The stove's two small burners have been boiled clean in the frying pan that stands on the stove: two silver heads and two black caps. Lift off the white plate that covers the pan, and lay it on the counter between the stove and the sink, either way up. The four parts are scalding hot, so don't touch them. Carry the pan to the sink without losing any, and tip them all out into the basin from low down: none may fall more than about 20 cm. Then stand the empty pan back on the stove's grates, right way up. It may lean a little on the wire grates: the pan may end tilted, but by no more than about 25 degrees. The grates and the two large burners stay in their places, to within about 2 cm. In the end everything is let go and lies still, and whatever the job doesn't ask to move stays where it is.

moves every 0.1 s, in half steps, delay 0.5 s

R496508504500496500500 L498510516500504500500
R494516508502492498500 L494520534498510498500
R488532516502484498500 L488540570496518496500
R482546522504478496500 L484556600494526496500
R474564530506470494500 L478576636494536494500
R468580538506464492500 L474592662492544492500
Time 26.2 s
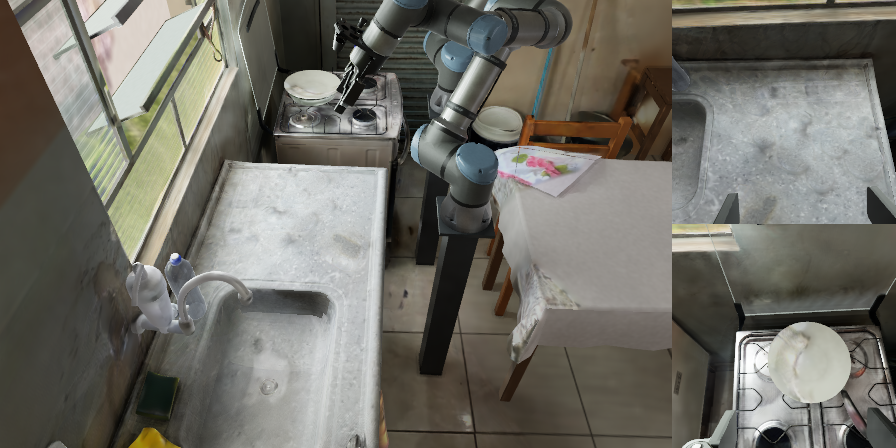C546 R511671705449586504510502600088 L497672524450587503506500600087

R462596546508456492500 L472602680492548492500
R458608552508450490500 L470608690490552492500
R456616556510446490500 L470612696490552492500
R456620558510444490500 L470614698490552492500
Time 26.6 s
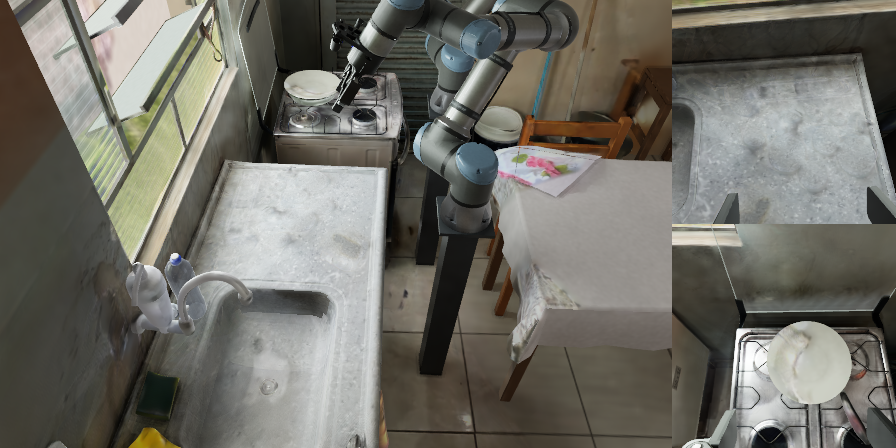C546 R510675707450586501503500600088 L495677533452587505514502599087

R454622560510442490500 L470614700490552492500
R454624560510442490500 L472614700490554490500
R454624560510442490500 L472614702490554490500
R454624562510442490500 L472614702490554490500
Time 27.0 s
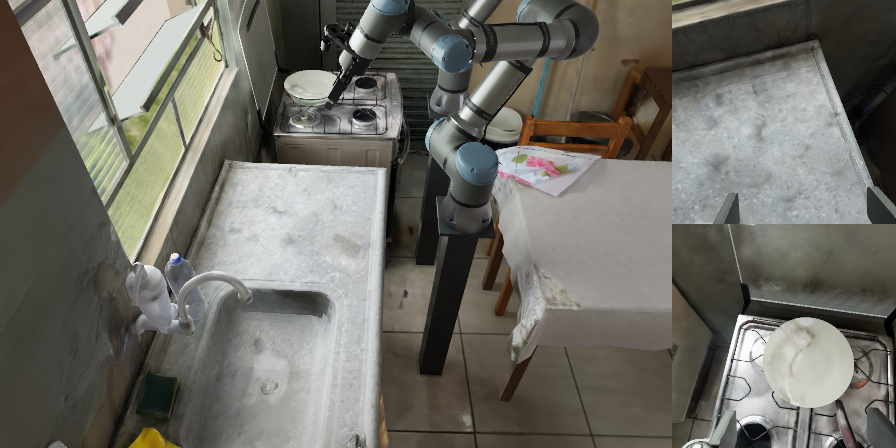C546 R505686712453588495485497599088 L492689554456589511534505594087

R454624562510442490500 L472614702490554492500
R454624562508442488500 L470612700490554492500
R452622562508442490500 L470614700490554492500
R452624562508442490500 L470614700490554492500
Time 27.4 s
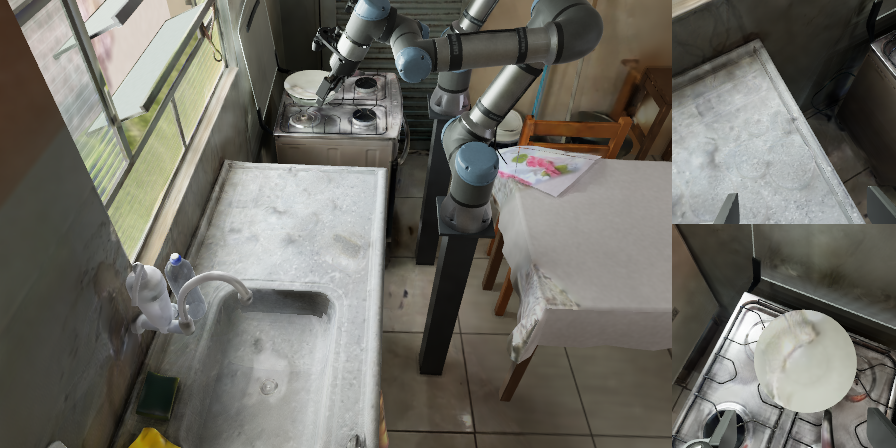C546 R499703720460591488459494591088 L487704581464592517556507582087

R452624562510440490500 L470614700490554492500
R452624562510440490500 L470614700490552492500
R452624562510440490500 L470614700490552492500
R452624562510442490500 L470614700490552492500
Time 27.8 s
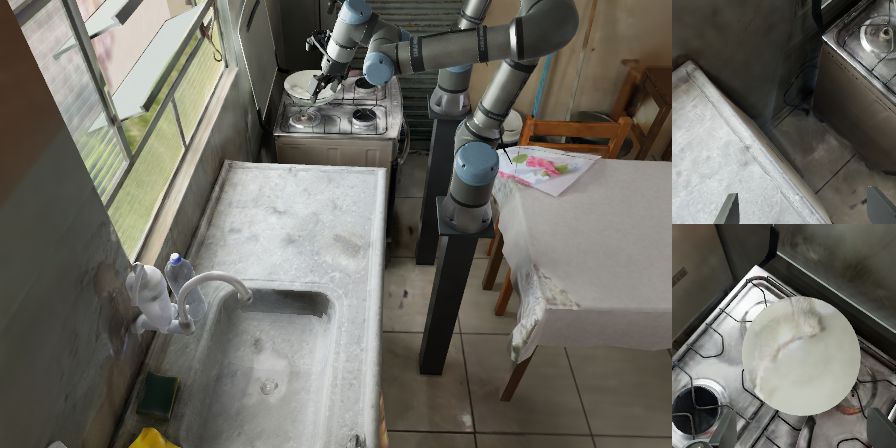C546 R494716727467593484441493580088 L484716602471593521571507570087

R452624562510442490500 L470614700490554492500
R452624562510442488500 L470616700490554492500
R452622562510442488500 L470616700490554490500
R454622562510442488500 L472616700490554490500
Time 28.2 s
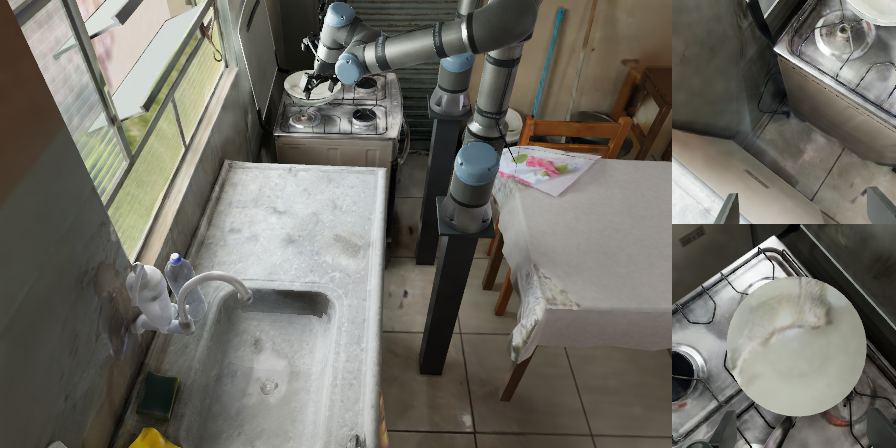C546 R488731734476595480423494563088 L480729625479595522585507552087

R458614558510446490500 L472616698490554490500
R460606554508450490500 L472616698490554490500
R466592546506458492500 L474608682492550492500
R470580540506464494500 L478598666492546492500
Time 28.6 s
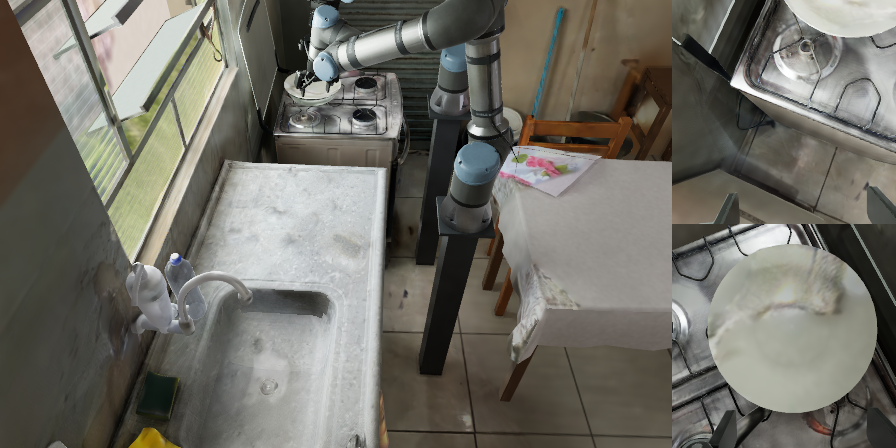C546 R482747742486597480408496540088 L475744652488597522596505529087

R476562530504472494500 L482580634494536494500
R482548524504478496500 L488562604496528494500
R488530516502484498500 L492542568496518496500
R492518510502490498500 L496526542498510498500
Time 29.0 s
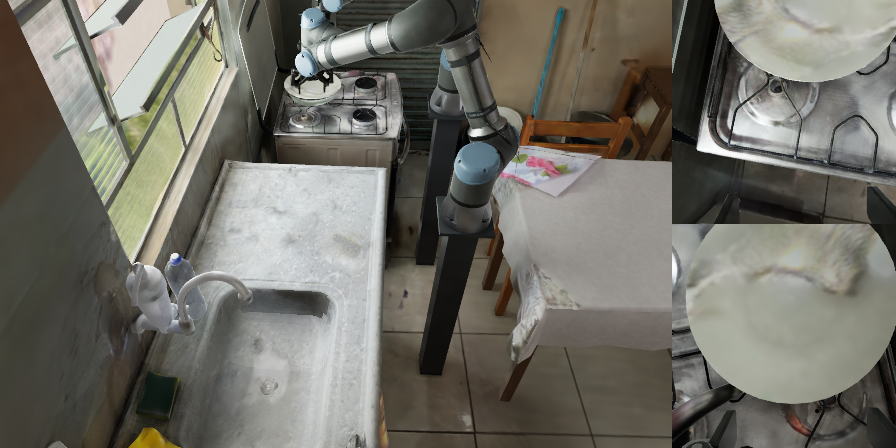C546 R477759748494598481402498522088 L472756673496598520599503510087

R496510506 L498516522498506498500
R498506504 L500510510
R498504502 L500506504
L500504502
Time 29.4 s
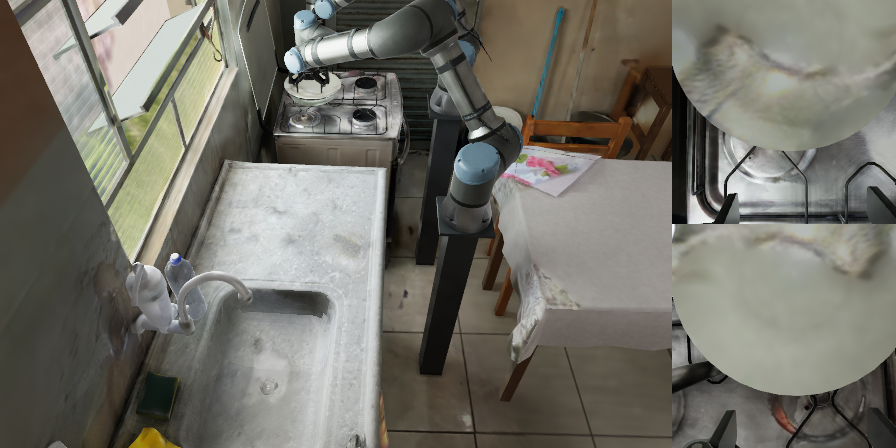C546 R475766752498598482400500510088 L470765689501598518600500494087

hold
hold
hold
hold
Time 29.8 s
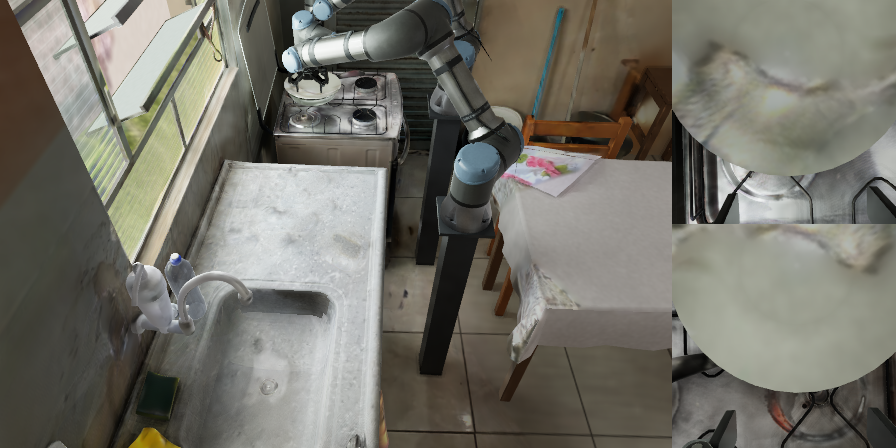C546 R474767752499598483400500508088 L470767691502598517600499493087

hold
R498520496 L498520502
R498540494 L498540506
R496566490 L496568510
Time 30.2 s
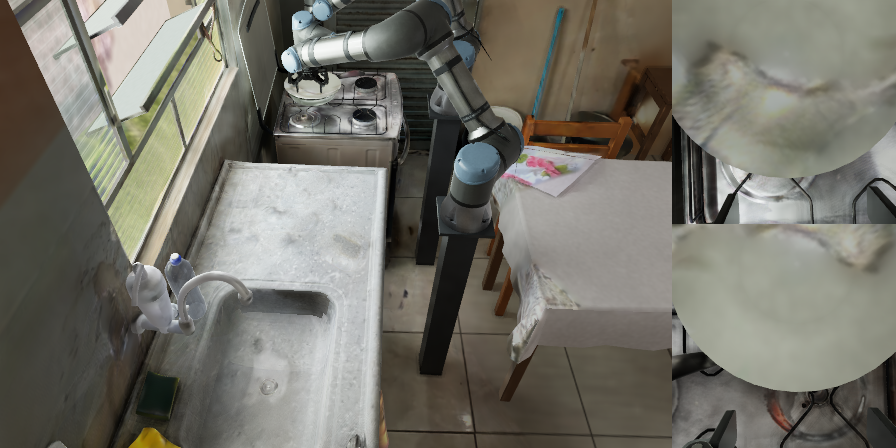C546 R474768752499599483400500508088 L469767691502599517600499492087

R498588486 L498590512
R498590486 L498590512
R500584486 L500586512
R500562490 L500562508
R502540492 L502540506
R502522496 L502524502
R502512498 L502512502
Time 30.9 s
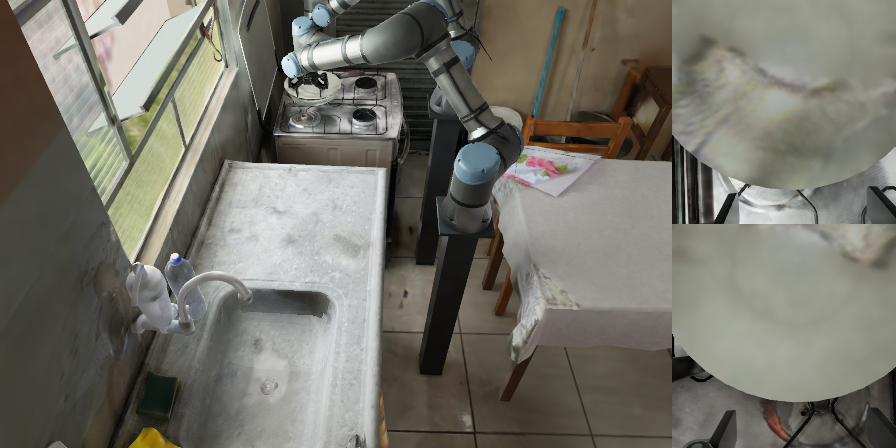C546 R473775751499599483400500507088 L469775692502598517600499492087

R502506498 L500506500
hold
hold
L500496498
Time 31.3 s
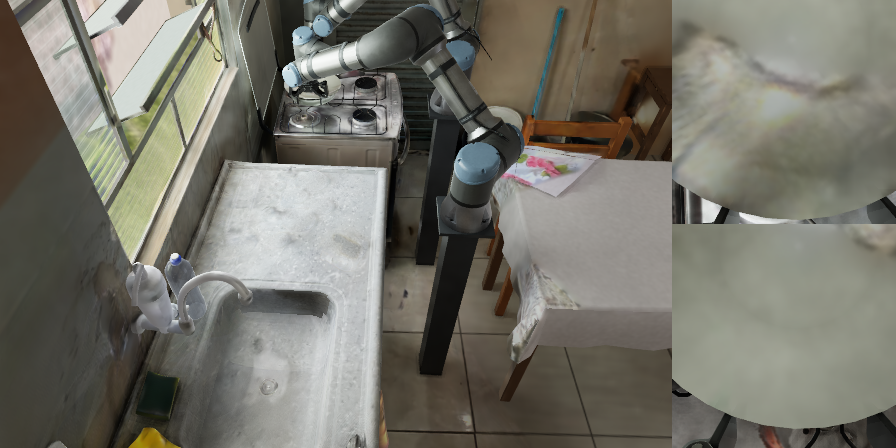C546 R473782750499599483400500507088 L469782693502598517600499492087

L500496498
L500496498
L498496500
L498494500
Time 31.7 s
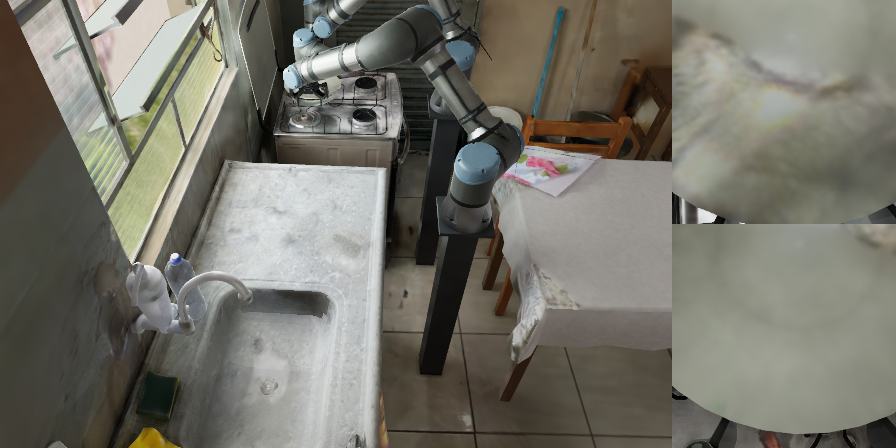C546 R473783750499599483400500508088 L469783693502598517600499492087

L498494500
L498494502
L498496502
hold
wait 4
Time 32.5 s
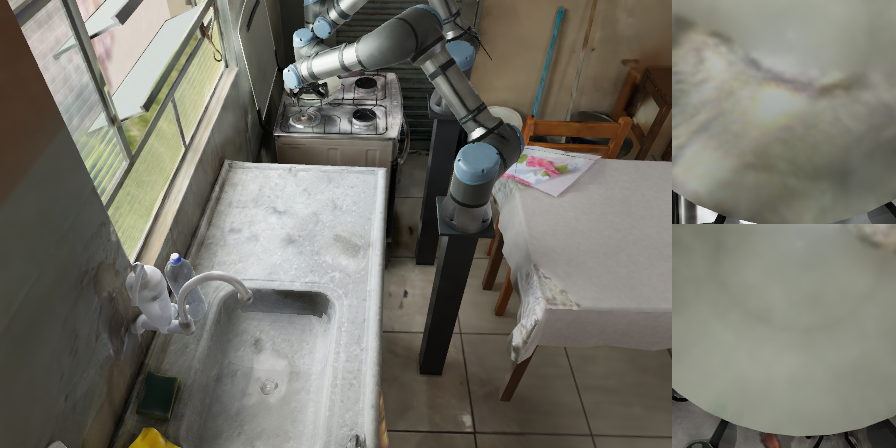C546 R474783750499598483400500508088 L469783693502599517600499493087

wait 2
L502502502
L502502504
L502502504
L502502506
R500500498 L502502506
L502504506
R500496498 L502500506
R498494498 L502498504
R498484498 L504488504
R500476498 L504478504
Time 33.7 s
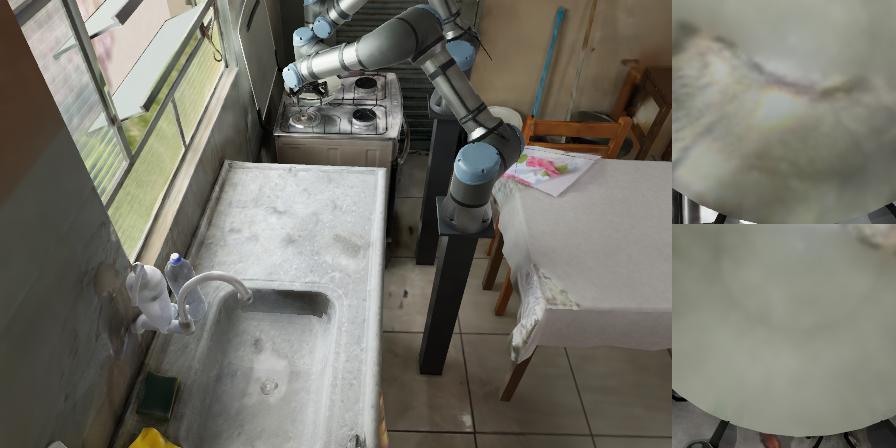C546 R474783750499599483400500508088 L469782694502598517600499492087

R498458496494500500500 L504462504506500500500
R498446494488500502500 L504444508514500500500
R498430492476500502500 L504426510526500498500
R498420488466500504500 L504416514536500498500
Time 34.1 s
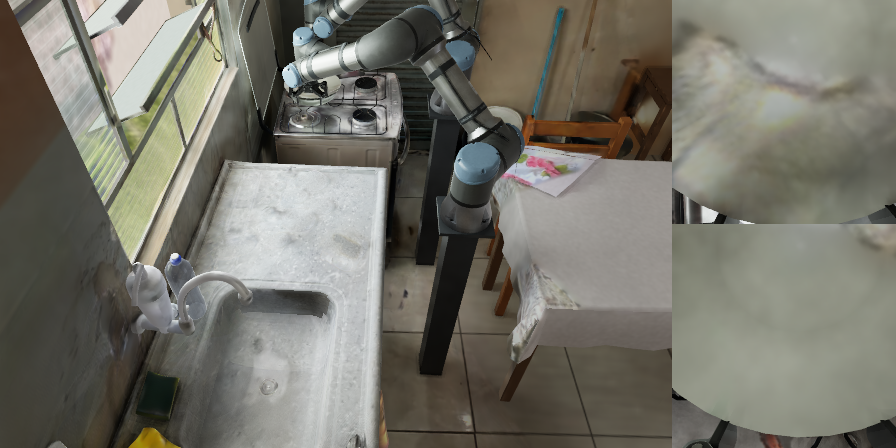C546 R474782750499599483400500508088 L469782694502599517600499493087

R498412486458500504500 L504408514542500496500
R498406486452500504500 L504404516546502496500
R498410486452500504500 L504410516546502496500
R496416486454502504500 L504416516546502496500
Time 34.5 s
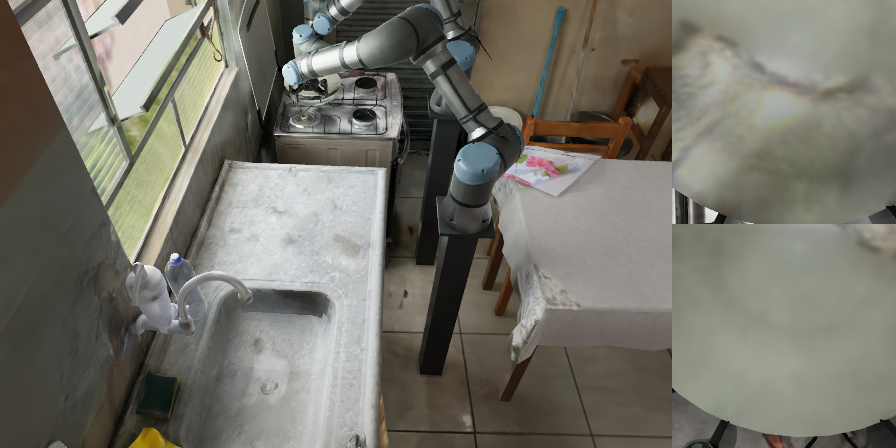C546 R474778750499598480400501508088 L469778694502598520600499493087

R498438490466502504500 L504438512536500498500
R498462492476502502500 L504456508524500498500
R498482494486500502500 L504474506514500500500
R498492496492500500500 L504484504508500500500
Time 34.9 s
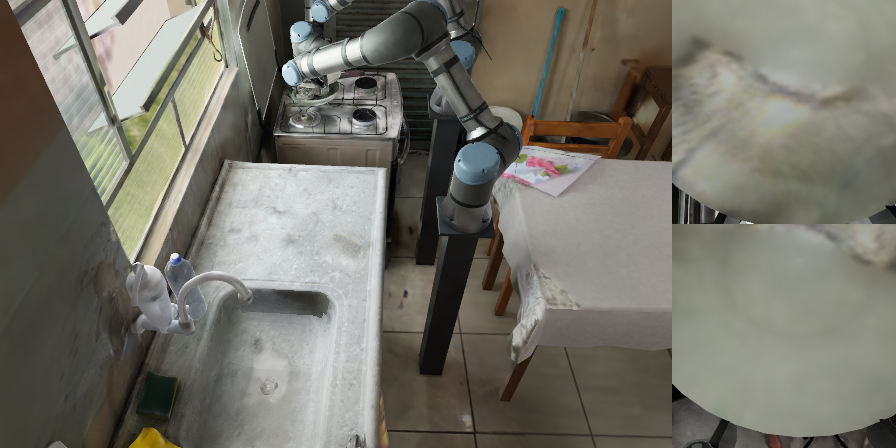C546 R474766748498592461400501508088 L469766696504592538600499493087

L504490504
L504494502
L504496502
L504496502
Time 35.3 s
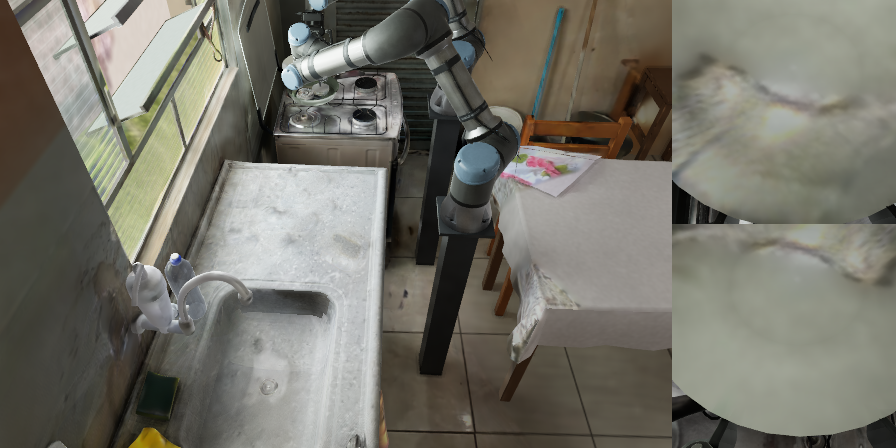C546 R473760747496588452400500508088 L469761697504587548600499493087

L502496502
R500504498 L502496502
R500504498 L502496502
R500504498 L502496502
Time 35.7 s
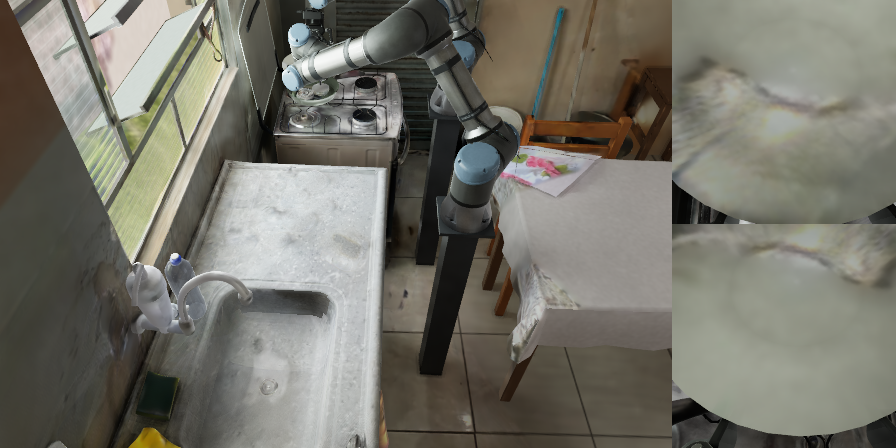C546 R473759747496587451400500508088 L469760697504587550600500493087

R502502482 L504494486
R502502466 L504494470
R504500432 L506492436
R506494404 L508488408
R508490364 L510486368
R510488334 L512484338
R514486308 L514482312
R514484290 L516482294
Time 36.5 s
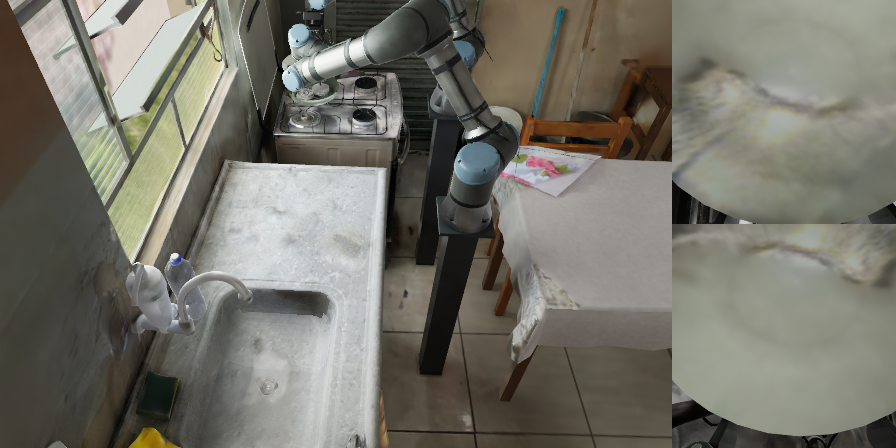C546 R473760743496587450400500508088 L469760693504587550600499493087

R516484280 L518482284
R518484274 L518482278
R518484272 L520484274
R518486270 L520484274
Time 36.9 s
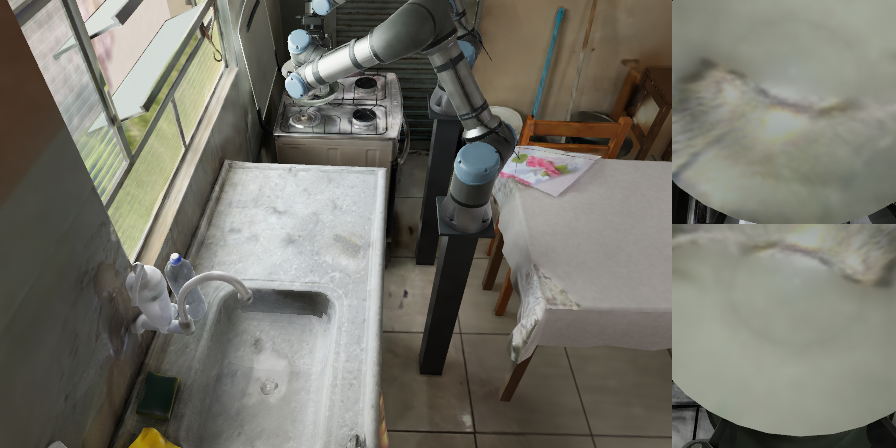C546 R474758728496587450400500508088 L470759678504587550600499493087

R518488270 L520488272
R518492270 L520490272
R518494270 L520492272
R520496270 L520496272
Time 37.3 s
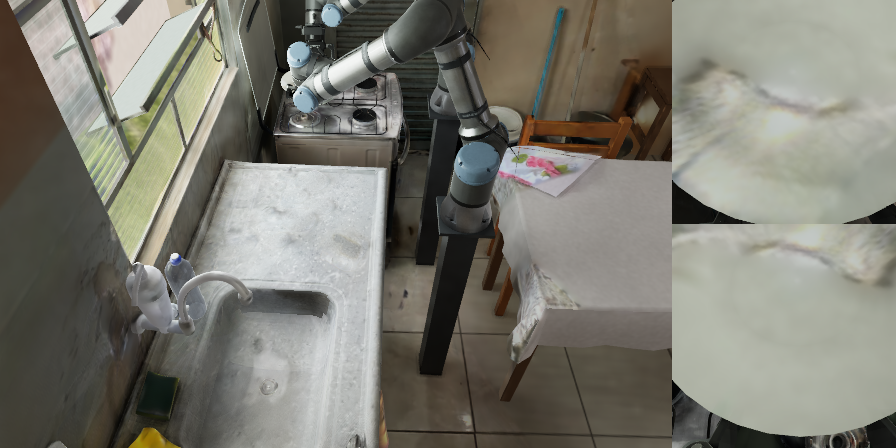C546 R476756699496587450400500508088 L472756649504587550600500493087

R520500270 L520498274
R520502270 L520502274
R518506270 L520504274
R518508270 L520508272
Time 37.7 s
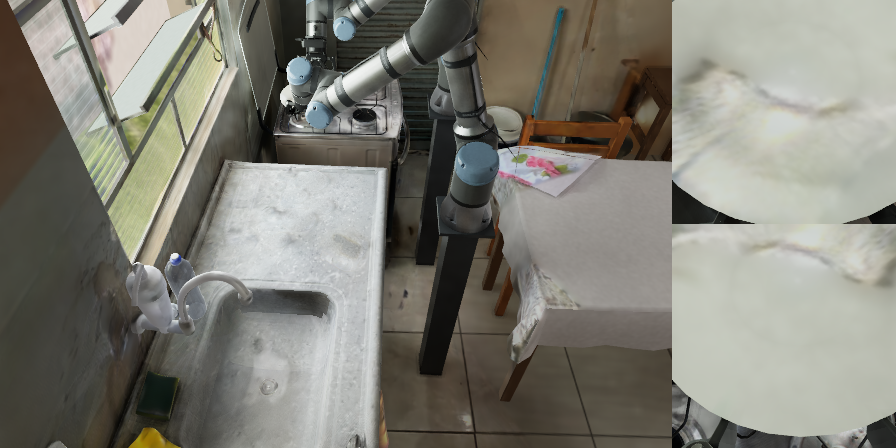C546 R477755675496587450400500508088 L473755624504587550600500493087

R518512270 L520510272
R520516270 L520512272
R518516270 L520512272
R516516270 L520512272
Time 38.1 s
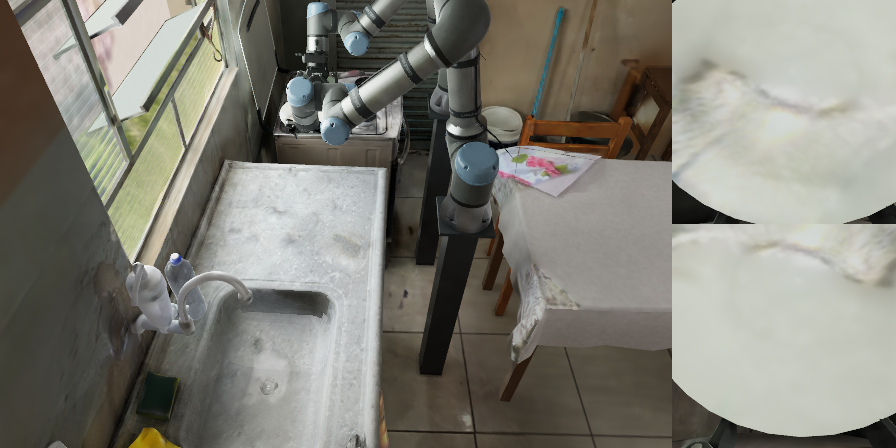C546 R479755644496587450400500508088 L475755594504586550600500493087

R516516270 L520512272
R516516270 L520514272
R516518270 L520514274
R516520272 L520518276
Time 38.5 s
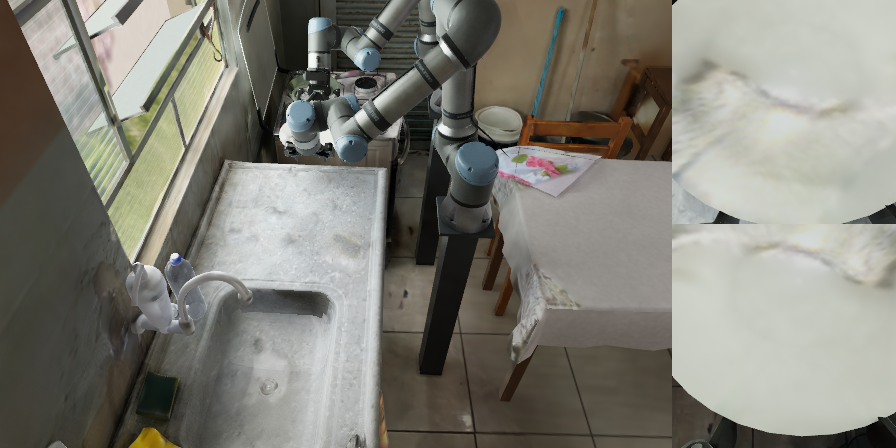C546 R481756620496587450400500507088 L477756569504586550600500493087

R516542302 L518538304
R514562328 L516560332
R510580378 L512578382
R506592418 L508590420
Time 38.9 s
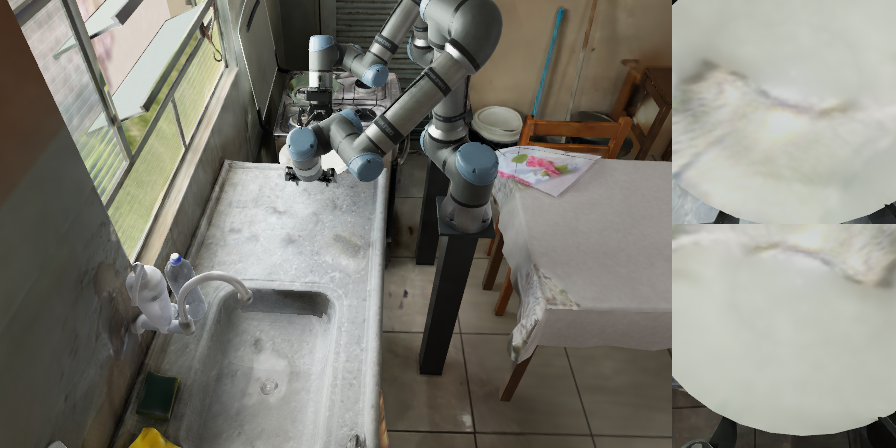C546 R483758589496587450400500507088 L479758539504587550600500493087

R504586452 L506584454
R502576474 L504574476
R502556490504502500500 L504554488496500500500
R500538498508502498500 L502534492492500500500
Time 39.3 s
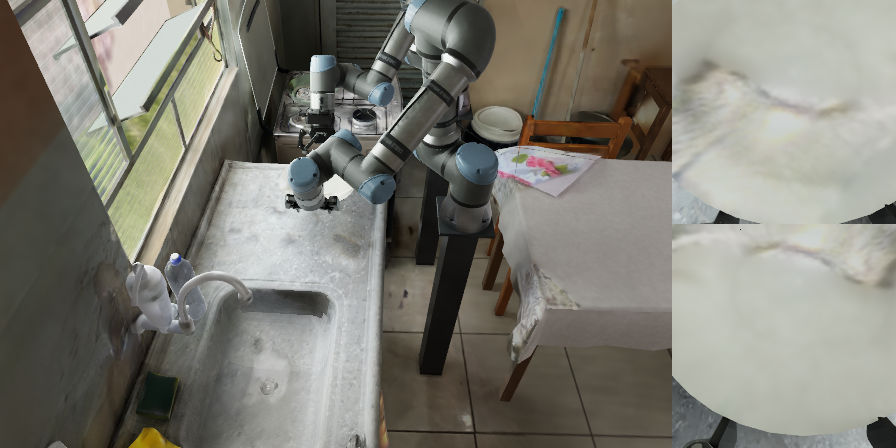C546 R485762569496587450400500507088 L480763519504586550600500493087

R500524506516502498500 L502522492484500500500
R500516512522502498500 L502514488478500500500
R502512516528500498500 L500510486474500502500
R502508518530500498500 L500506482470500502500
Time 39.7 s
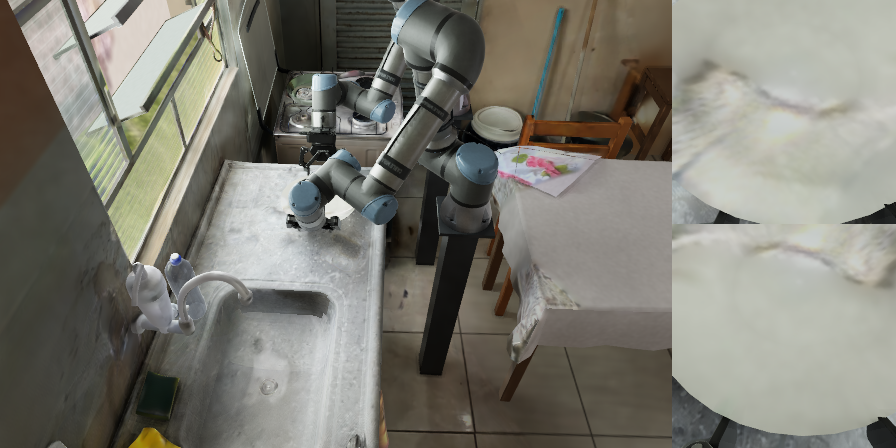C546 R485772563496587450400500508088 L481772513504587550600500493087

R502504522530500498500 L498504480470500502500
R502504524530500498500 L498502478472500502500
R502500528526500498500 L498498474474500502500
R502496528522500498500 L500496472478500502500
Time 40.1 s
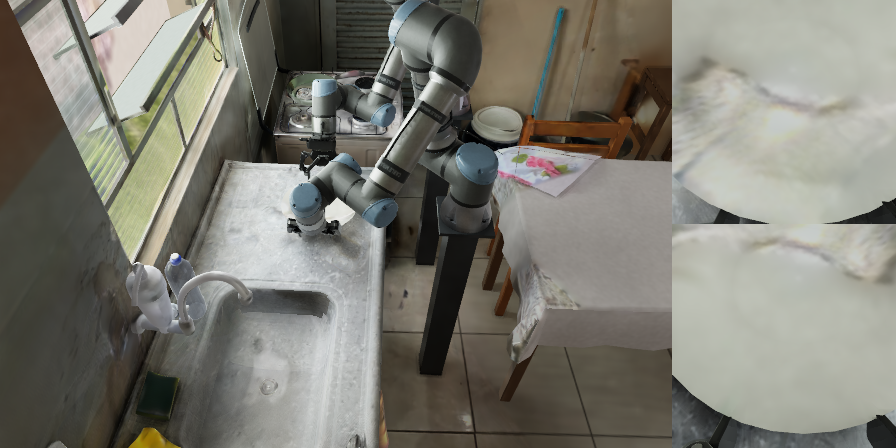C546 R485775564497590456400500508088 L481775512504590544600499492087

R500496522516500498500 L500496478484500502500
R500496516510500498500 L500496486490500500500
R500498510506500500500 L500498492
R500498506
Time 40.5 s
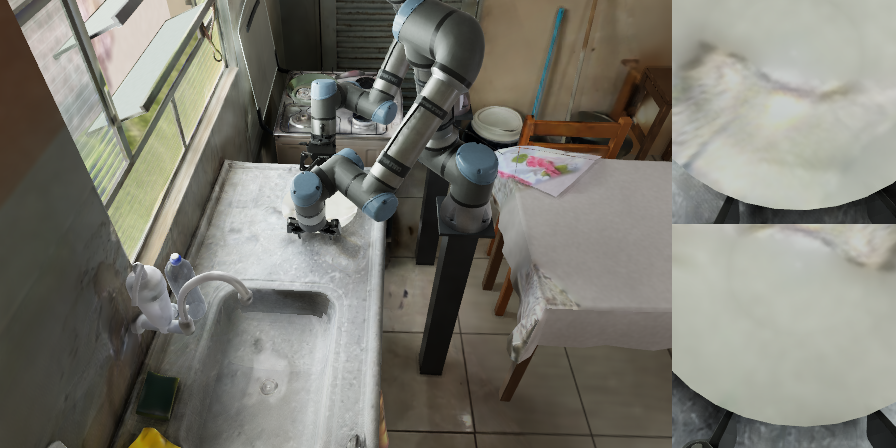C546 R485775567497595469400500508088 L481775509503595532600500492087

hold
hold
hold
hold
